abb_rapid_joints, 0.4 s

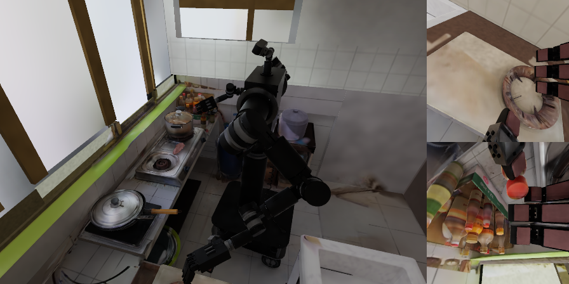R joints 138 -43 -136 -73 -57 -36 57, 624 -503 214, 15 31 -94, 98 11 19, 14, tips -26 93 157, -22 126 154, -40 122 109, -37 140 84. L joints 142 79 58 95 123 -25 46, 19 838 172, 62 -6 -78, -2 -100 7, 82, tips -27 -96 159, -5 -184 190, -12 -204 163, -11 -222 133. Camera -197 1288 1226, 30 -77 -56, -93 -37 0
T_ROB_R: MoveAbsJ [138.2,-42.7,-135.5,-72.6,-57.3,-35.9,57.0], vmax, fine, tool0;
T_ROB_R: g_MoveTo 13.7;
T_ROB_R: Set_thumb [-26.4,92.8,157.0];
T_ROB_R: Set_index [-22.2,126.3,154.4];
T_ROB_R: Set_middle [-40.0,121.6,109.1];
T_ROB_R: Set_ring [-37.0,140.3,84.1];
T_ROB_L: MoveAbsJ [142.0,78.8,57.5,94.8,122.6,-25.5,46.2], vmax, fine, tool0;
T_ROB_L: g_MoveTo 82.4;
T_ROB_L: Set_thumb [-26.9,-96.3,159.0];
T_ROB_L: Set_index [-5.3,-184.0,190.3];
T_ROB_L: Set_middle [-11.8,-203.9,162.8];
T_ROB_L: Set_ring [-11.4,-222.0,133.2];

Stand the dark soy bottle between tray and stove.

T_ROB_R: MoveAbsJ [137.6,-43.5,-135.2,-71.1,-56.2,-36.3,55.0], vmax, fine, tool0;
T_ROB_R: g_MoveTo 12.2;
T_ROB_R: Set_thumb [-26.0,92.9,156.9];
T_ROB_R: Set_index [-22.9,126.7,154.7];
T_ROB_R: Set_middle [-40.1,121.0,108.5];
T_ROB_R: Set_ring [-37.0,140.1,84.0];
T_ROB_L: g_MoveTo 81.7;
T_ROB_L: Set_thumb [-26.5,-96.5,158.8];
T_ROB_L: Set_index [-5.4,-184.0,190.2];
T_ROB_L: Set_middle [-11.8,-203.8,162.7];
T_ROB_L: Set_ring [-11.3,-222.1,133.2];
